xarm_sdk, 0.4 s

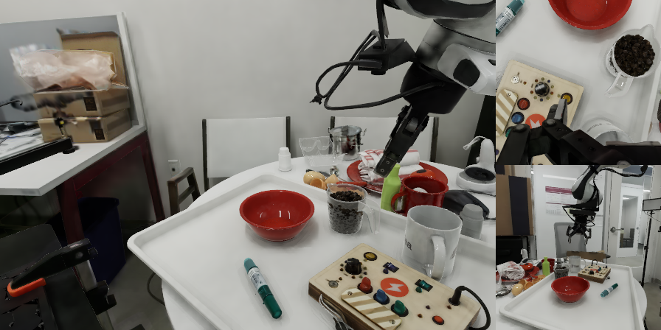R 639 -135 201, -3 40 -92, 95 30 10, 82. Camera 167 -362 412, 58 72 -38, 76 -65 -7
arm.set_servo_cartesian([639.2, -135.4, 200.5, 174.0, -22.9, 109.8])
arm.set_gripper_position(850)

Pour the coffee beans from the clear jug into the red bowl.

arm.set_servo_cartesian([665.8, -132.9, 164.1, 176.3, -32.1, 94.4])
